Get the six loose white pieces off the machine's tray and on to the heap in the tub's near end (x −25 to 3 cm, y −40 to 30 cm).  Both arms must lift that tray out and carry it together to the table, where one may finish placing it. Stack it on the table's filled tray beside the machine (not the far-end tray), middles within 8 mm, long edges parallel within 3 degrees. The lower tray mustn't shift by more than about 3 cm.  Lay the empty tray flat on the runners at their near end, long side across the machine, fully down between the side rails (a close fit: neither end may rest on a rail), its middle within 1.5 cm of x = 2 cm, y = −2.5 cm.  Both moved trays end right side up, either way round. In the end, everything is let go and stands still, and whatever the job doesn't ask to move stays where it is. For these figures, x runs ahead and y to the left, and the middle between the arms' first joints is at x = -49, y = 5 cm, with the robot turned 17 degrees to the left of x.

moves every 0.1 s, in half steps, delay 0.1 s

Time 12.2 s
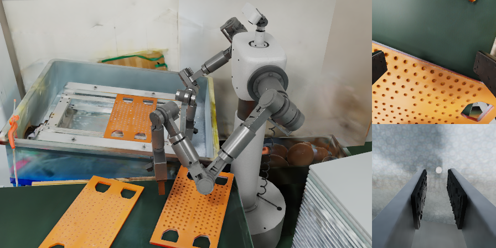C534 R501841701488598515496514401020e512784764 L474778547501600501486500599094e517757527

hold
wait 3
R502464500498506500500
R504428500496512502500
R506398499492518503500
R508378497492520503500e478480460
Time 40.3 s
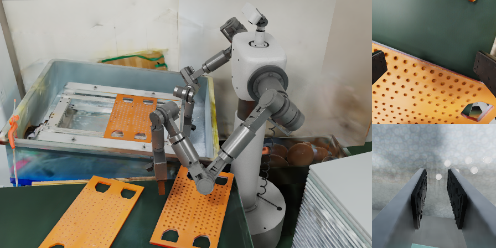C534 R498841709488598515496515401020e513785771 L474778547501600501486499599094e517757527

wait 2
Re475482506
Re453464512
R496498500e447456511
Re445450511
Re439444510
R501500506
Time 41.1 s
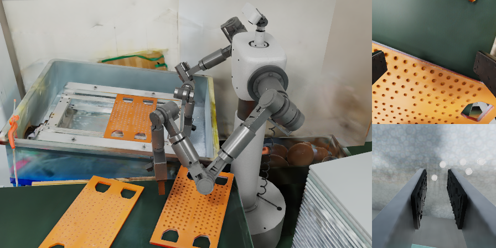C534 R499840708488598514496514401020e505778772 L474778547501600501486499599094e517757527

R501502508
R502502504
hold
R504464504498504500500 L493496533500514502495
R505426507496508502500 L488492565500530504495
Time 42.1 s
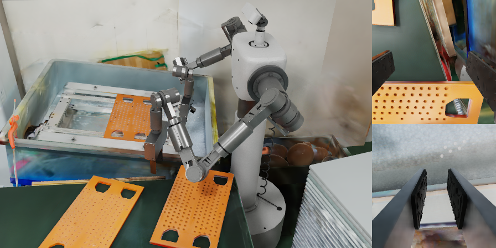C534 R497810712490599505476503403020e500772773 L468774576496600501531500595076e508750536

R410440560461552492508 L476486622501550508491e463458553
R411456568457556486507e545506613 L480490625499550506492e466458557
R423470565454554481505e563516600 L480490621499550506494
R438486562452552477500 L480494623499550506500
R446492561452550473500 L482498623499550506500
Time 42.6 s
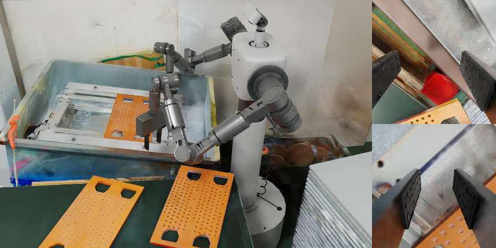C534 R475797728496595469431475432032e509773799 L462772609492600504572503569063e499741554

R456500558453546471506 L484500623501548506500
R461504554453544471506 L484502623501546506500e491482590
R461506554451544471500 L486506623499546506500e497484594
R461504554450542473500 L488510621499546506500
R465502547454538473500 L488530603499542506493
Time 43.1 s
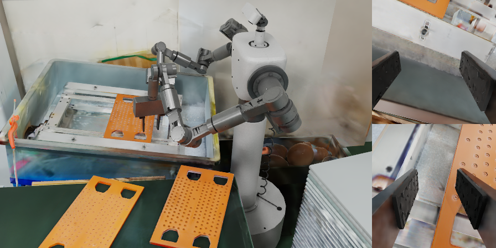C534 R463797745497572431405477480037e529778814 L458773642489599508595508529063e496735575

R466502543460534476500 L488552587500536504493
R480498520477520488500 L490568563502526504493e518532544
R494496497494504497500 L494578542502520502494e523546530
R497494492 L497578528500516500493
R495492493 L496574520498510502494
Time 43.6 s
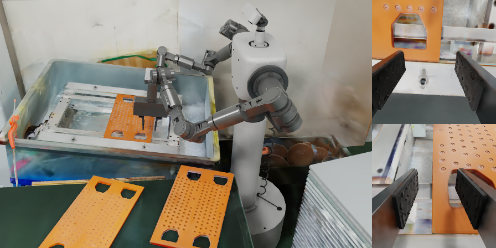C534 R458799754490557418401487503037e538780817 L454789660488599512599512502051e499738587

R497494494 L499540512
R497494494 L502508502e507512507
R498496496
R498496498
hold
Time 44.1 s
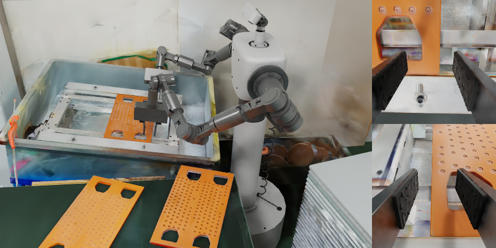C534 R457798753491556418401487503037e537780817 L454797662488599511599513498048e501742589

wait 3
Re506486525
Re511470549
Re508474543
hold
hold
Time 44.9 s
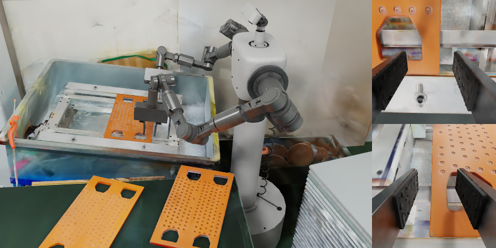C534 R457798753491556418401487502037e538777823 L454797662488599511599513498048e501742589

hold
hold
hold
hold
hold
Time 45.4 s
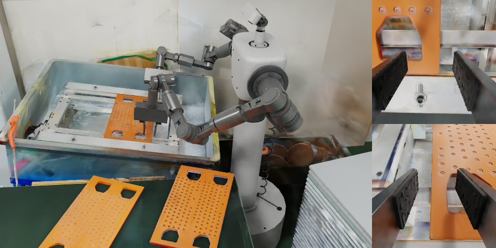C534 R457798753491556418401487502037e538776824 L454797662488599511599513498048e501742590

hold
hold
hold
R495514506 L497520506
R493526511 L495538510
R494526503 L497540510
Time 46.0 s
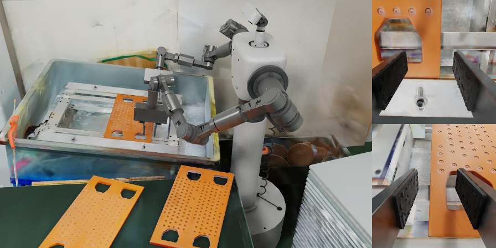C534 R457800754491556418401487502037e538776824 L454799663488599511599513498048e502743590

R496526496 L497538510
R497520490 L497532506e519526516
R497514486 L498526504e519526516
R499506490500500500462 L500516504500500498460
R500502496500500500462 L500504502500500498460
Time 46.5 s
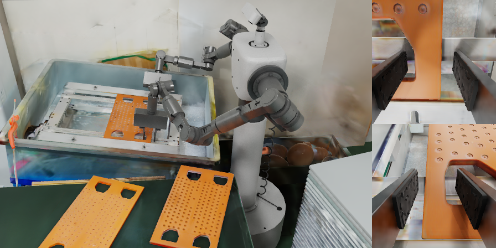C534 R456805753491556418401487503029e538777822 L453807665488599511599513497038e505748593

R500500500500500500480 L500500500500500500500
R500500500500500500480 L500500500500500500504
R500502500500500500480 L498506500
hold
hold
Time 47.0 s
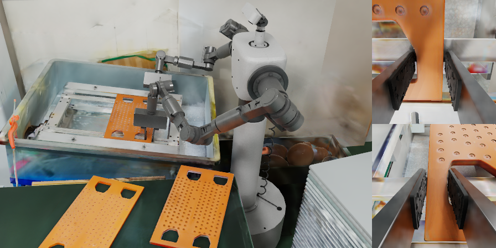C534 R456805752491556418401487502021e538777822 L453807665488599511599512498031e505748593

hold
hold
L500500500500500500470
L500498500500500500470
L500498500500500500475
L500500500500500500475
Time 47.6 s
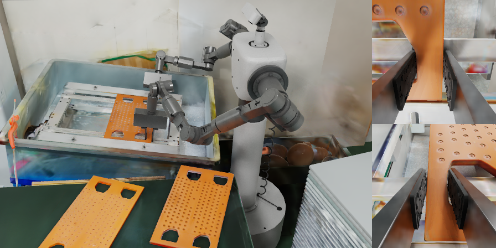C534 R456805752491556418401487502021e538777822 L453807665488599511599512498026e505748593

L500500500500500500475
hold
R502488498 L502488500
R502476498 L504476500
R506460501 L506458501
R506444501 L506444499
R506426497 L507426495
R509414493 L509414493
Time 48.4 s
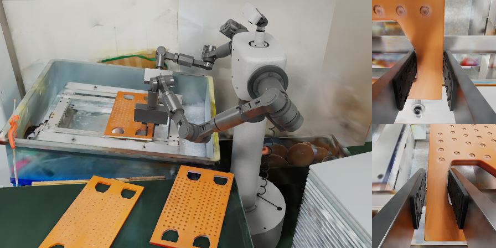C534 R458796751492557418401490503021e537775823 L455798664489599510599511497026e503744593

R512412463500502500490 L503414464500504498490
R514416435498504498490 L500416436500506496490
R514424415498504498490 L498426415498506496490
R513430405500506498490 L495432405498506496490
R510446393500506498490 L494446391499506494490e478472414
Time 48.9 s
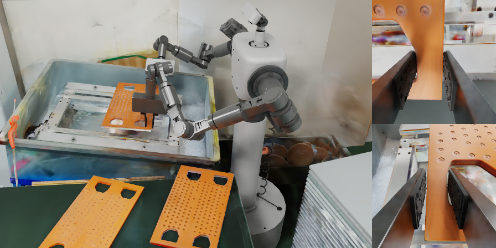C534 R462774737490557418400493507021e529773821 L456776649492599511599508494026e498736584

R507458384498504498490 L493458383e483478402
R504474374 L492478373500502498490
R501490369 L493494369
R501496365500500500490 L495500369500502498490
R499496365 L493500365
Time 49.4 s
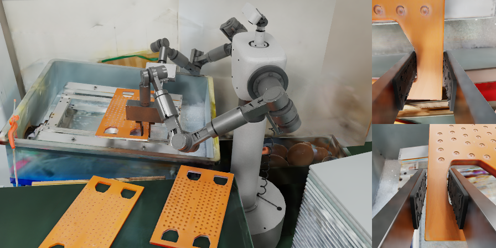C534 R464767704489557419401496510021e516776803 L454769617496599511599505491026e496734559

R499496365498500500490 L493500367498502498490
R501498367 L495500369
R501496367500502500490 L495500367e528508416
R501496365 L495502367500502498490e530506420
R503496364 L495502367
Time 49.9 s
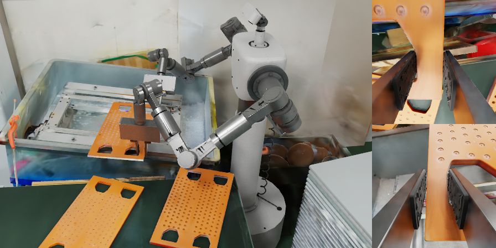C534 R464767669489557419401497512021e506776777 L453769581498599510599504489026e502735534

R501496365498500500490 L495500367500502498490
R501496367 L495498369
R503496366500500500490 L497498367500502498490
R503496366e505480382 L497500369
R503494366500502500490e511478383 L495500367498502500490
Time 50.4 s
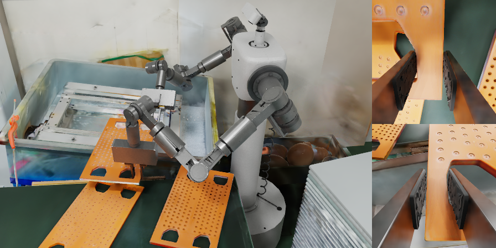C534 R463767633488557419401499513021e502772749 L451769546500599511599502488026e511732514

R503496366 L495498369
R501496365 L495498369500504498490
R501496365498500500490 L495498369
R503496366 L497498369e512462475
R504502372500502500490 L496506375500502498490e506464484
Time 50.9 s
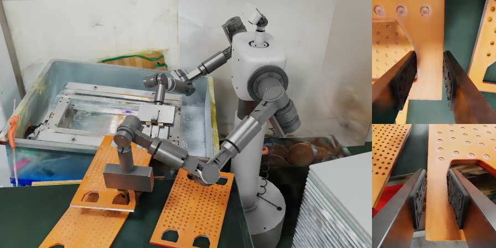C534 R463768597488557419401500515021e504763722 L450769510501599511599500486026e518723501

R504512378 L495516381
R504542422 L497544425500502500490
R503568464 L499570468
R499574488 L499574490
R500566498 L502568498
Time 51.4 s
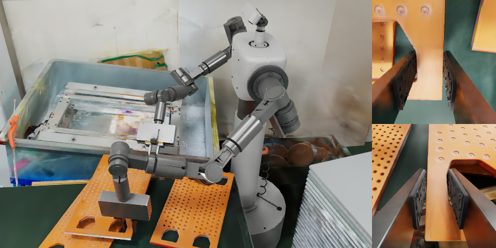C534 R464778576487558419401500516021e507755708 L449780489502599511599499485026e520720498

R500548500 L502552500
R500534500 L500536500
R500526498 L500528500
R500526498 L500526500
R498516500 L500516500
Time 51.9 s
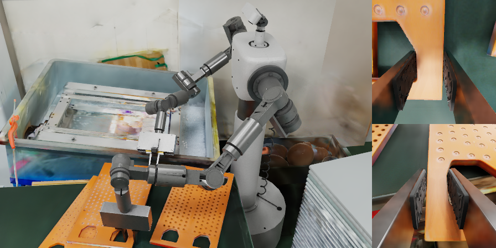C534 R464789575487557419401499516021e510759708 L449791489502599511599500485026e521726499

L502504500
R500500500 L500500500
hold
R500500498 L502498500
R500500496 L502496500
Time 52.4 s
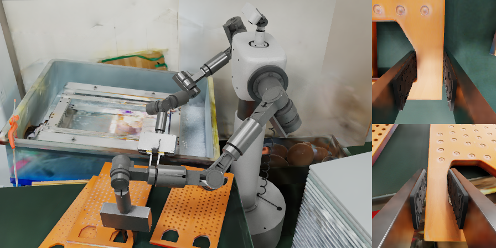C534 R464789575486557419401499516021e510759709 L449792489501599511599500484026e521726499

hold
hold
hold
hold
R498500500500498500521
R498500500500498500521
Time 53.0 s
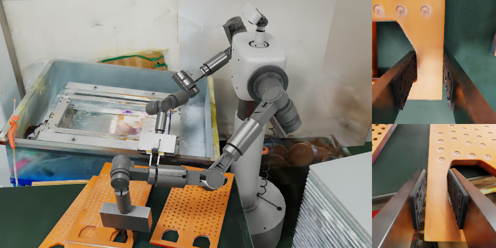C534 R464789575487557419401499515025e509759709 L449792489501599511599500484026e521727499

R500498500500500500512
hold
hold
hold
R501474506
R503444512
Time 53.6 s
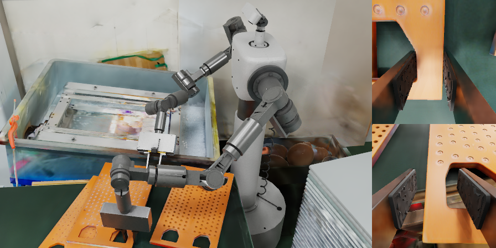C534 R464787575487557419401499515041e509759709 L449792489501599511599500484026e522727499

R532458517502504500505 L496490498496498502490
R560486524504506500505 L494480495491496505490
R576506525506504501507 L487480489487496507490
R582514522506506499506e537546508 L480484482485498505490
R580520522506508499507e544544504 L467490471480500504490
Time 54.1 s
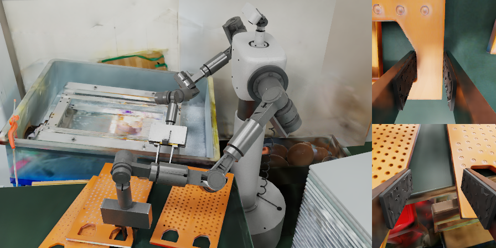C534 R478781580484559421402499519050e510763713 L448789489500600505599501483026e522727498

R580518522506508499505 L456494458475502506490
R574516521506506499506 L454498453475502506490
R571514519504504498505 L454498455477502506490
R539508510 L454498457477502508490
R508504503 L454496459475502508490
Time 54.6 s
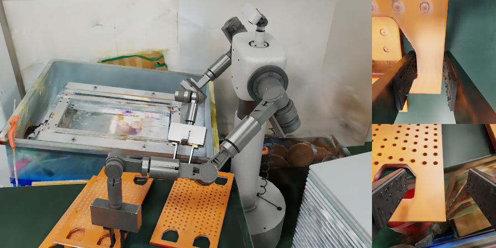C534 R496785586480563425403500525060e519772714 L437789479496599485597501477027e516723503

Re483492504 L456496460477502506490
Re481490506 L456498460477502506490
L455500462479500508490
L458500460479500510490
L465500466483500508490e484504525
